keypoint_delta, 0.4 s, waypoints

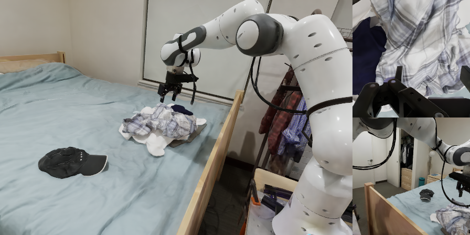R -6 359 1005, -11 99 6, -73 -4 -68, 81. Camera 695, 5 41 91, 99 -11 0

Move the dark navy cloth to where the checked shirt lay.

R547475513518502467479493558
